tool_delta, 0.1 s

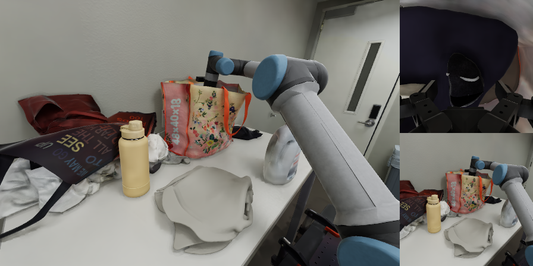R 47 143 974, -10 98 19, 72 -6 69, 85. Camera 400, 2 31 95, 100 -7 0

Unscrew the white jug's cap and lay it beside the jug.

R499502445498508501499
